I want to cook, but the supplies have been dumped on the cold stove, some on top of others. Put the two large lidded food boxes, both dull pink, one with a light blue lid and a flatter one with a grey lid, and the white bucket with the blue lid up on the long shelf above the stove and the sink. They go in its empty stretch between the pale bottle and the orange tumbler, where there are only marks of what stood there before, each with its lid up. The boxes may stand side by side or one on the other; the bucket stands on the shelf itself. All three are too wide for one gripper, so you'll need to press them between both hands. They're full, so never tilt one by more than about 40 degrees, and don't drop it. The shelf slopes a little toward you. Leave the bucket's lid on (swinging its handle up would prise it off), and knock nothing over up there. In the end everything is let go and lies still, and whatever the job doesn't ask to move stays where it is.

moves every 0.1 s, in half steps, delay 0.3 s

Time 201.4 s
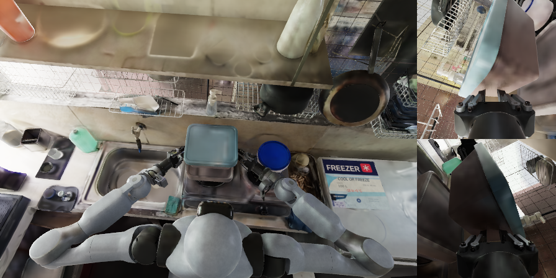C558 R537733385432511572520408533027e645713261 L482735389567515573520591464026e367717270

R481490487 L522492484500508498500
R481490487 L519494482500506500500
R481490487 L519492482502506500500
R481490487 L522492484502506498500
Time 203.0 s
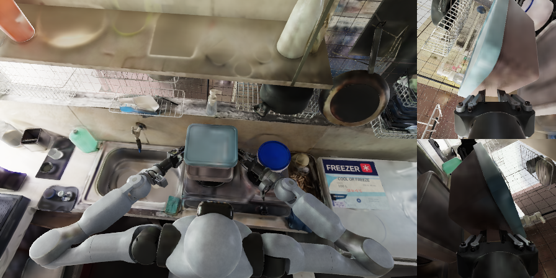C558 R537733385432511572520408533027e645713261 L482735389567514573520591464026e367717270

R481490487 L522492484502508498500
R481490487 L520492484502506498500
R481490487 L520494484500506500500
R481490487 L519494482500506500500
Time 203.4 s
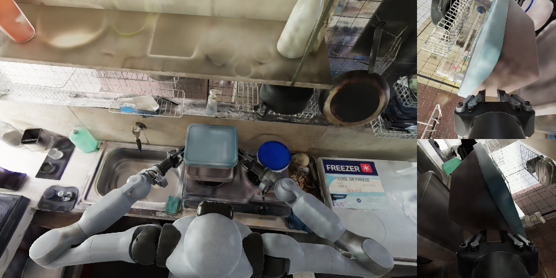C558 R537733385432511572520408533027e645713261 L482735389567514573520591464026e367717270

R481490487 L522492484502506498500
R481490487 L522492484502508498500
R481490487 L519494482500508500500
R481490487 L519494482500508500500
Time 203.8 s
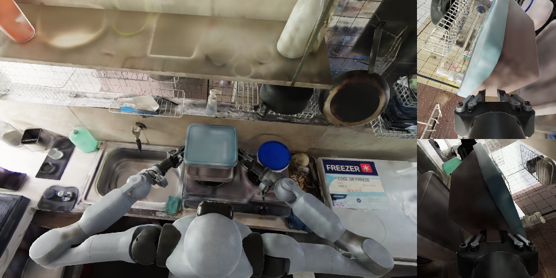C558 R537734385432511572520408533027e645713261 L482735389567514573520591464026e367717270

R481490487 L522492484502506498500
R481490487 L522492484502506498500
R481490487 L519494482500506500500
R481490487 L519494482500508500500
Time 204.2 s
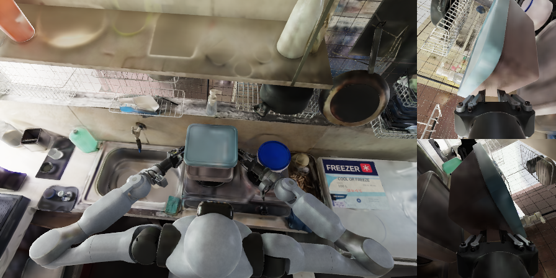C558 R537734385432511572520408533027e645713261 L482735389567514573520591464026e367717270

R481490487 L521492482502508498500
R481490487 L522492484502506498500
R477474484502494502500 L515476481502506498500
R473456483503492504500 L512458478502506500500
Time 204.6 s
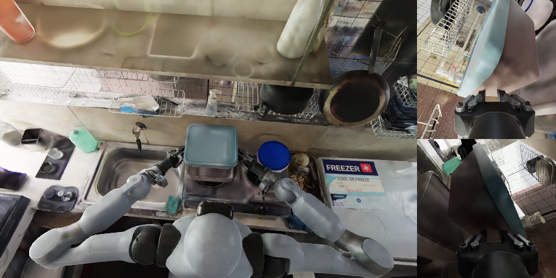C558 R537733385432511572520408533027e645713261 L482735389567515573519591464026e367718270

R466426478505490503500 L506428475504506499500
R461410474507490503500 L501412471504506499500
R453386466511488504500 L494388465508506499500
R450374460509486505500 L490376457508506499500
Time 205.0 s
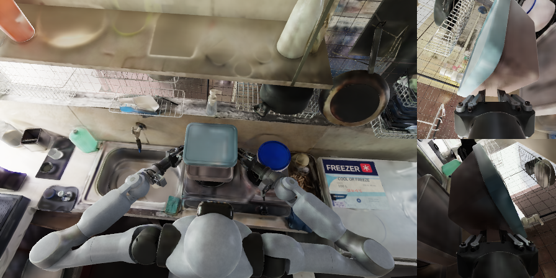C558 R535728384430511571520408534027e645713261 L480729388567515573519591463026e368721266

R449370452511488504500 L488370453508506501500
R448370448511488504500 L487372449510506500500
R445374441511488502500 L484378446510506500500
R444376437511488502500 L482380442508506501500
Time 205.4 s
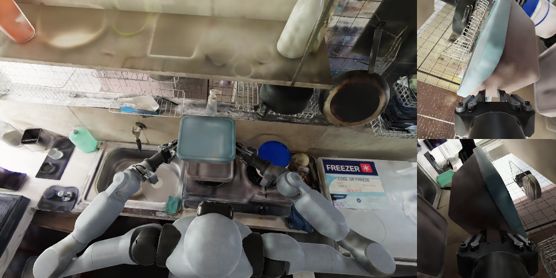C558 R529706380427507568521407532027e645713263 L474707383567514573520591465026e370728262

R443378433511488502500 L481382440509504503500
R446380434511486502500 L483382440509504503500
R446380434509484503500 L485384438507504503500
R450382438509486503500 L487386437506504501500
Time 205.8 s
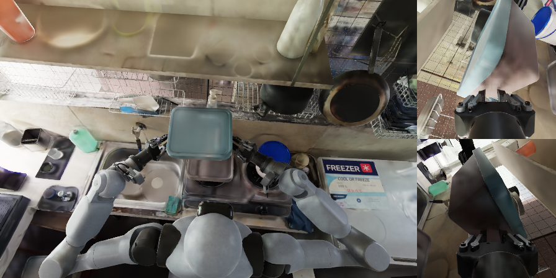C558 R522682371425504566521407529027e644717273 L467683374567511574521592468026e371731264

R450384438509484503500 L489388435508502501500
R450388438508482501500 L488390433507502503500
R450390446506482501500e471430578 L489388437507502503500
R451388450506484501500e471416566 L488386443507502503500
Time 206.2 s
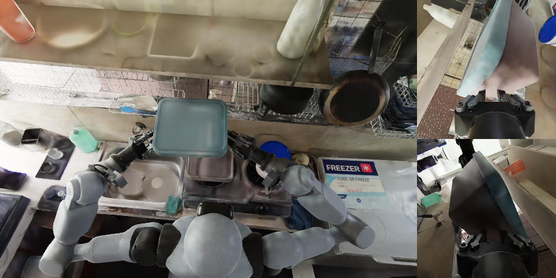C558 R515658362421500561521406526026e641715292 L460660364565508576522593471026e369725272

R447390463506486499500 L484388456505502505500
R442388472506488499500 L480386469505504503500
R441388486504490499500e451396547 L477386486505506503500
R438390495504492499500e451390531 L475388498503504504500
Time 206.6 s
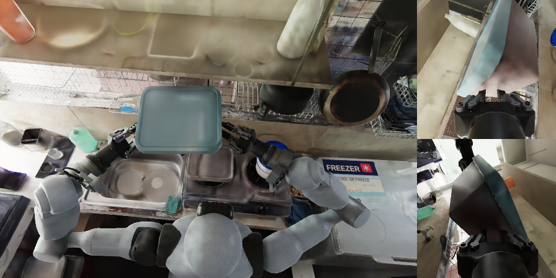C558 R507635355416496554520405524026e634701307 L452636355562506578523594475025e367713282

R435394510506494497500 L472392513503506504500
R432398520506496497500 L469394522503508504500
R427412533504498499500 L463410541503508504500
R423420544502500500500e433412512 L459420556503508504500
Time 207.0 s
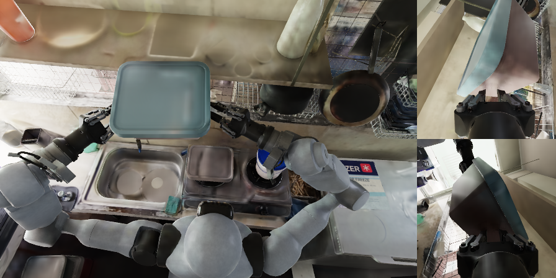C558 R498611357415494552520405522026e624682317 L443613356562504579523595478025e369696291

R417446557502502498500e436422507 L455448577499508504500
R418464567504504497500 L455464589498508502500
R418486575502504498500 L457486599496510503500e520462521
R423494579500504500500 L459496603499510504500e522460521
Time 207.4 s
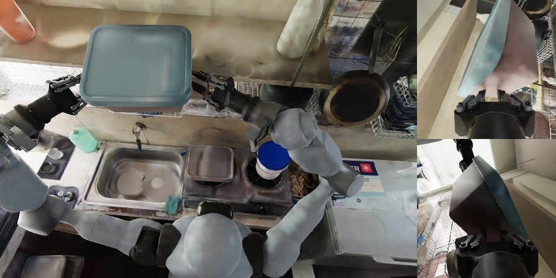C558 R485594368417493555521404520026e610667322 L430596368563502577521596480025e373684298

R432496585502502500500 L470494607498508502500
R441494592502502498500e440472517 L481488609498508502500
R465494591e451476509 L504488603498508502500
R482490580 L518488592498506500500
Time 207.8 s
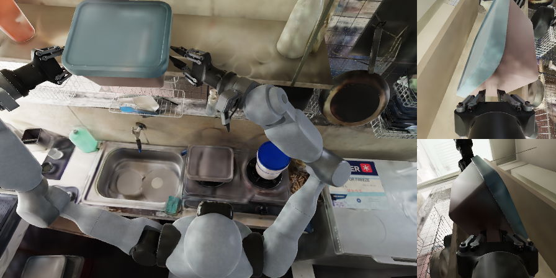C558 R472592387419493558522404518026e598660327 L417594391565504576520596478025e378676304

R489498565 L527494572500506500500
R491510554 L529504558
R486522535 L525514540e510492508
R486524523 L525518528e500500500
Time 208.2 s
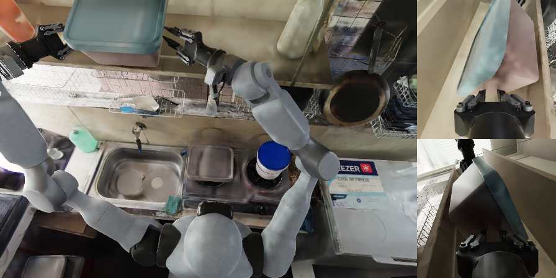C558 R471590407420493560522404518026e590658330 L415593411567505575519595477025e385668311

R483522505 L521518513
R483518497 L523514504503504504500
R482514491 L524508500503506504500
R484512491 L524508498501506504500
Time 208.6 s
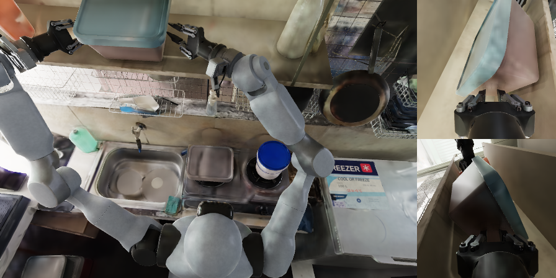C558 R471595414421493560522404519026e589660332 L416597418567505574520595477025e386667313

R484508489e501494494 L522504496
R483504485e501490494 L521498494
R483500485 L523496492
R483500485 L521496492
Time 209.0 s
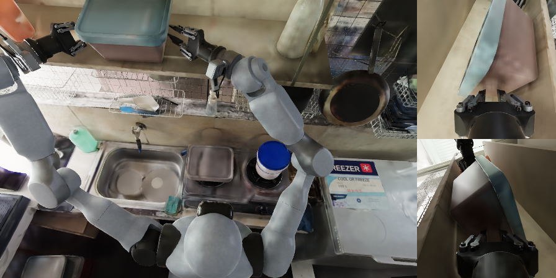C558 R471597416420493560522404519026e589661333 L416599419567505574519595477025e385669313

R483500485 L521496494
R483500485 L521496494
R483500485 L521496492
R483500485 L521494492
R483500485 L521494494
R483500485 L521496494
R483500485 L521496494
R483500485 L521494494
R483500485 L521494494
R493500493 L509496496
R504500501 L496498501
R516500499 L488496500
R524498498 L478496502
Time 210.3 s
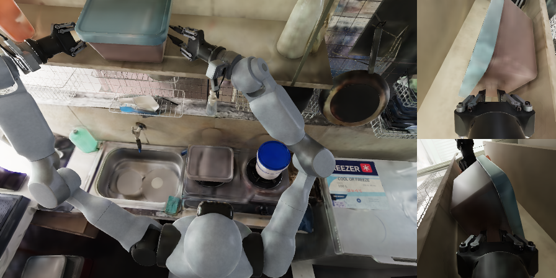C558 R471597415420493560522404518026e590661332 L416599419567505574518596477025e386668314

R522500484502500498500 L481502485502500500500
R511504468505500495500 L490506469504500501500
R512508443510498490500 L497514446507500505500
R517508426512498488500 L502522433510500508500e452546446
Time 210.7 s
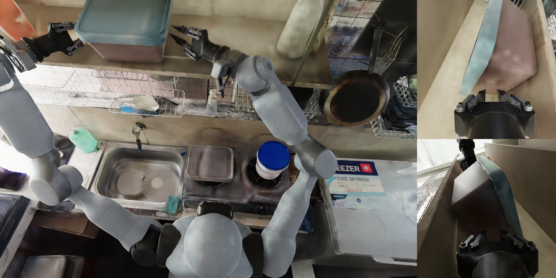C558 R475597415419494559521404518026e593661331 L414599419568505573517596477025e386668313

R526520408515498483500 L505534414512502510500e446564434
R530532395519498478500 L507550403513502514500
R538548394521498478500 L513564402515502514500
R543562397522498478500 L520570405517504513500
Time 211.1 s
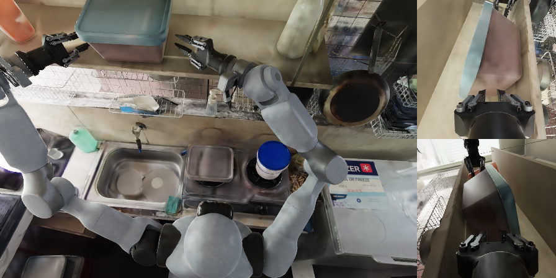C558 R479600401419496558512401510026e603662325 L413604406568504573513598483025e377678304

R548584414521500478500 L527586420517504513500
R550596426519500480500 L531592434517504513500
R551612446515498483494 L536602453513504514494
R552618462514498485494 L539606467510504510494
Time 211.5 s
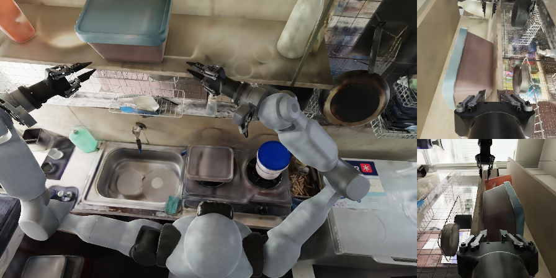C558 R489612382419500558497400495026e618669314 L415618387569501573504600494025e369697291

R552622473508500488495 L538612475507504507500
R550624475503500491500 L537612479507504505500
R547626481497502494500 L540612485505504503500
R547626488493502495500 L538612487
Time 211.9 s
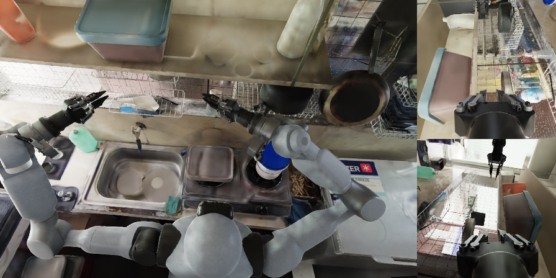C558 R501635374419502558487402485021e633682301 L421638379570499571498600503020e368717279

R545626490491502497500 L539614491498506500500
R548626494488504500500 L539612493498506498500
R544630496482502501500 L538614497495506497500
R543628501480502503500 L540612499495506495500
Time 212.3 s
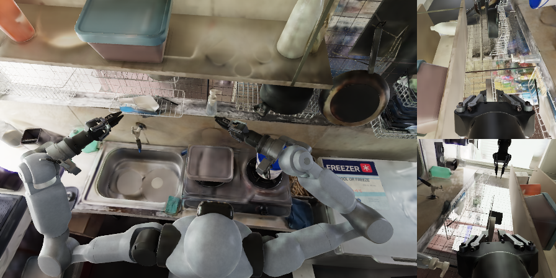C558 R512659371420505559485402488020e642695285 L428660377572498569497600506020e371732267

R545628502478506504500 L539614501493506493500
R544628498477506506500 L540614499492506491500
R544626494479508508500 L541614501490504492500
R546626496477510508500 L543614501490504492500
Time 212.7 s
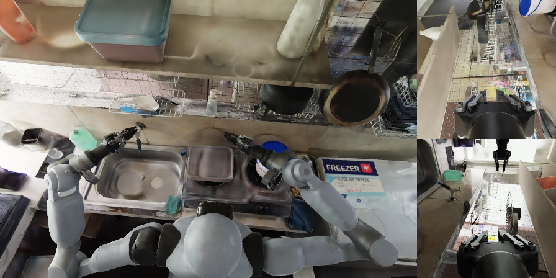C558 R522685372421511561486401501020e645705268 L435683377574497567501600504020e377743256

R545626490475510508500 L542614499490504492500
R549624489477512510500 L542614499488502490500
R548624485478514512500 L544612498488500490500
R550626483476516512500 L546612498488500490500
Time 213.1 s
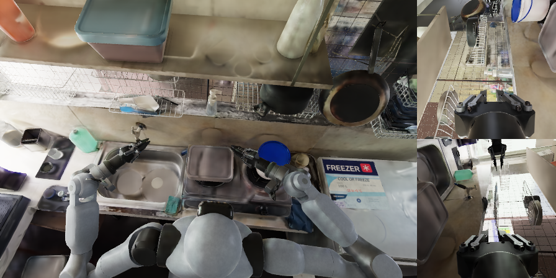C558 R532710371425516564493402517020e644708252 L443707378575497566507600498020e385753248

R548624483476516514500 L546614498486500490500
R546624484476516514500e492468477 L549616500486500488500
R539622491478514514500e501472504 L551618499486498488500
R534620498480512514500 L551620499484496491500e544524472
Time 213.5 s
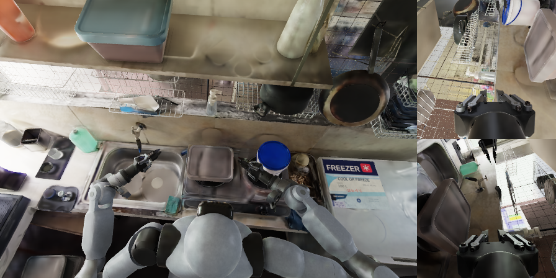C558 R543735369431519569505405531020e642707242 L451731378574498567513599489020e395761241

R519614507482508513500 L549618500486496492500e538516475
R510610512484504513500 L551624499484494493500
R501590518488500512500 L545608500486494492500
R498576521492500510500 L539588501491494494500e519508491
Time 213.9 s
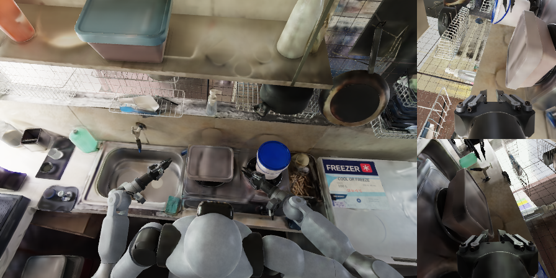C558 R549758369435522573518411543020e642704245 L461755378572501570518596480020e405768236

R493556519495498507500 L529568503493496495500e493494497
R491544516497498505500 L526562497491498497500
R494528513 L516540499494498499500
R495520509498498502500 L510524500e480488503
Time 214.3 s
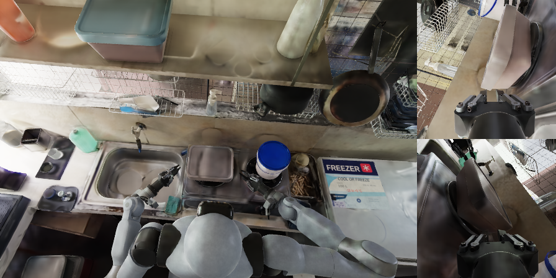C558 R548773373433521571525416548020e645708258 L469774379569503573523594475020e411771233

R499510504 L504512501e474484505
R502504502 L504510497
L500504498
hold
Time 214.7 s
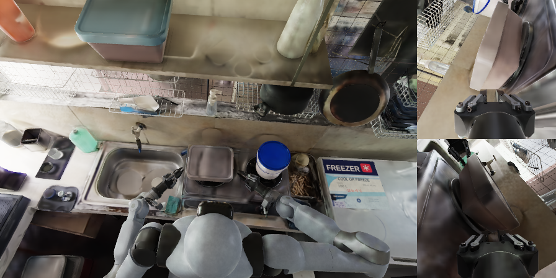C558 R547777375432520570526416549020e645711263 L471779379568504573524593473020e410770233

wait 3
R485504517 L515504518
R471508532502500498500 L531504535
R464508537 L538502540
R466506537 L537502536e488516547
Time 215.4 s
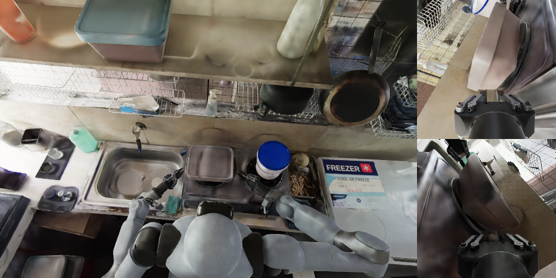C558 R547778376432520570526417549020e645712266 L472780380568505573523593472020e409770236

R470502528 L533502525e484508535
R473500519 L531502513
R479498510 L523500504
R483496505 L518500501
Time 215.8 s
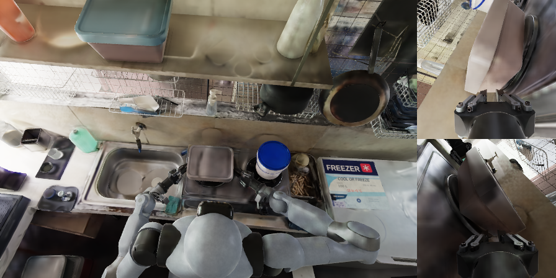C558 R540780382432520570525416549020e645715275 L479781387568505573524593472020e409774242

R484496503 L518500499
R480496502 L522496496
R479492498 L519492495e493498505
R481486493 L519488491e489496504
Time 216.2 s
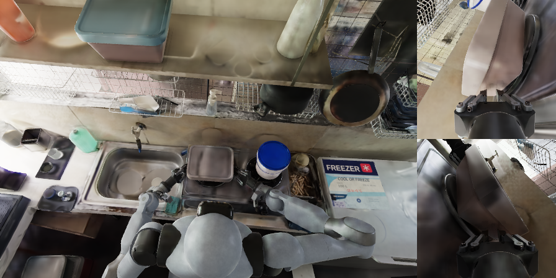C558 R537780384433521571525416548020e644717278 L482781389567505574524593472020e408775244

R480476491 L519478491502506498500
R480466491 L519470491501506496500
R479452494 L517458491
R479444494 L517450491
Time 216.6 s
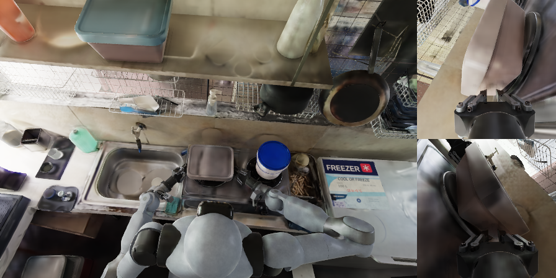C558 R538781385434522572525416549020e644716278 L482781389567505574524593472020e408775245

R479430494 L517434491
R478420492 L517424491
R478414492503496504500 L515416491
R478416490 L516418489
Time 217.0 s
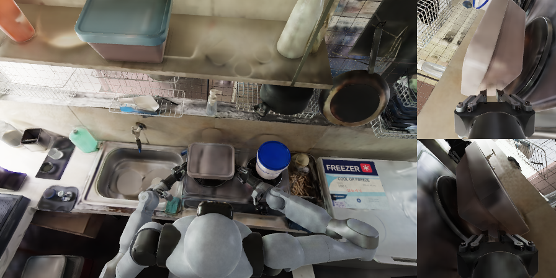C558 R538773385434522572525416549020e645714275 L482774389567506574524593471020e406774246

R478444490504496501500 L516446489
R478472492504494501500 L516474489
R478486490502494502500 L515490491
R478486490503494504500 L515492491
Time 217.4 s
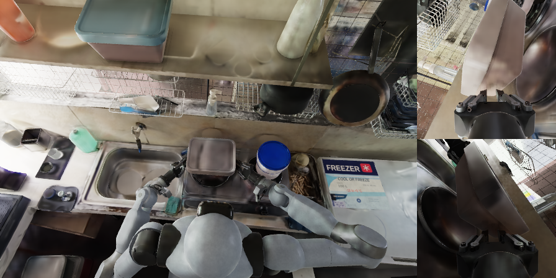C558 R538760385435522572526416548020e645711270 L482761389567505574525593472020e403773248

R478486490503494504500 L514492489
R478488488500494502500 L514492489
R478488488500494502500 L516492489
R480486489502494502500 L516492489
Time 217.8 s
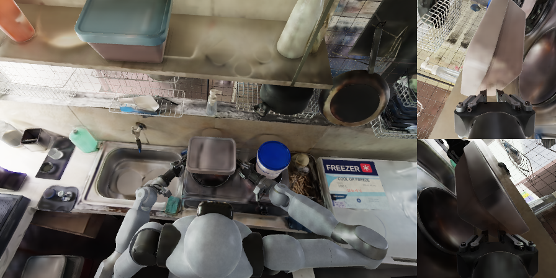C558 R538760385434521572526416548020e645711269 L482761389567505574525593472020e403773248

R480486489502494502500 L516492489
R480486489502494502500 L516492489
R480486489502494502500 L516492489
R480486489502496502500 L516492489
R478486490 L516492489
R478486490503494504500 L516492489
R480488489503494504500 L516492489
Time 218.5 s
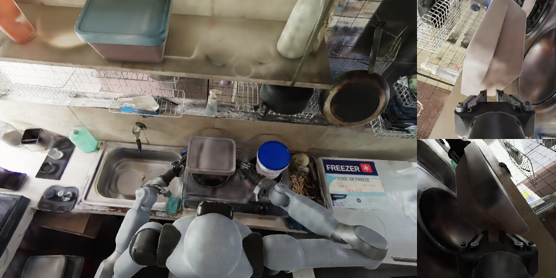C558 R538760385434522572526416549020e645711269 L482761389567505574525593472020e403773248

R480488489502494502500 L516492489
R480488489 L516492489
R480488489 L516492489
R480488489 L516492489
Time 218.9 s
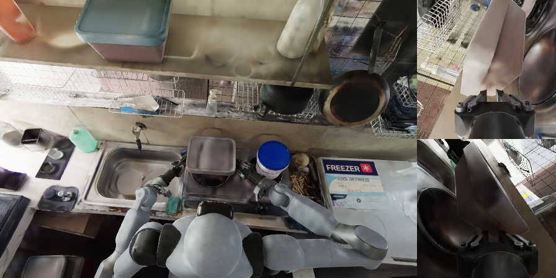C558 R538760385434521572526416548020e645711269 L482761389567505574525593472020e403773248

R480488489 L516492489
R476470488503494504500 L512474488
R471452485503492504500 L507456484
R462424480505492505500 L501428482506504499500
R459406477507490505500 L496412478506506501500
R452384470509488505500 L489388473506506501500
R447368467511488504500 L485372470506506501500
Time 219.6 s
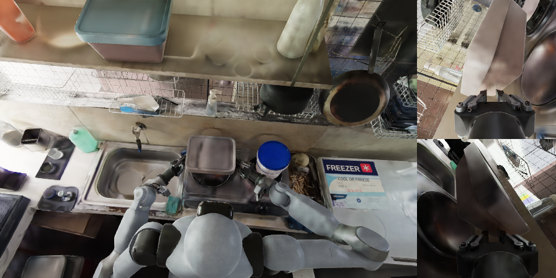C558 R536754384433520572527417548020e645710267 L481754388567504574525593472020e401771249

R445362465511490504500 L482368467508506501500
R445364463511490504500 L482368467509504503500
R442366459511488504500 L480372465509504503500
R444368459511490502500 L481372461509504503500
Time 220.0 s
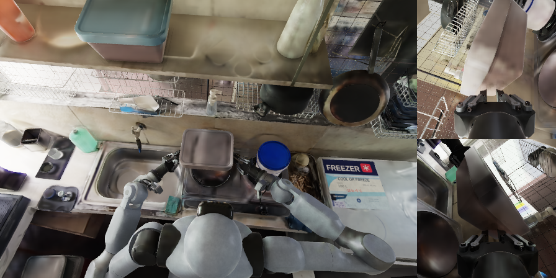C558 R530731381430516570527416547020e645709264 L474731385568503573525593473020e395768252

R442368457511490502500 L479374461509502503500e462470537
R444370457511488502500 L479374459509504503500e461464541
R443372455510488500500 L480380455507504503500
R445374455510488500500 L480380455507502503500
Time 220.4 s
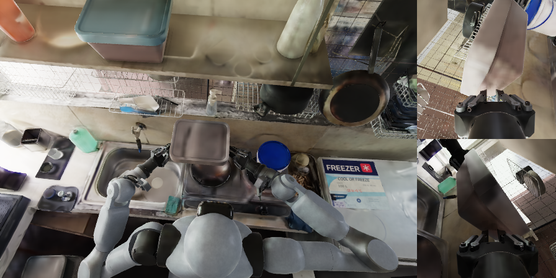C558 R522706376427512568528415544020e645707266 L467706380567500574526593476020e389763259

R445374453510488500500 L479380453509502505500
R447378453508488501500e490474569 L481382449507502505500
R447378451508488501500e486470571 L481386449507502503500e458430538
R449378452509486503500 L482386446507502503500e459422532
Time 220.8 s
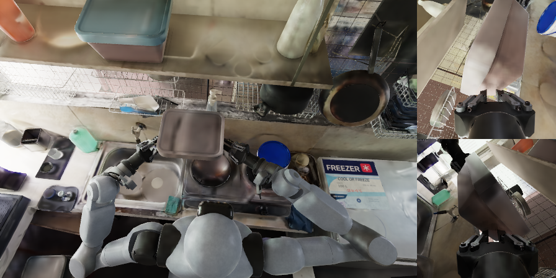C558 R514682370424508565527413542020e644703276 L459681373566498575527594479020e381754268

R449378450508486501500 L481390453
R450378456506488501500 L483386452505502505500
R450378458506488501500 L482384456505502503500
R453378462506490501500 L486384458505502503500
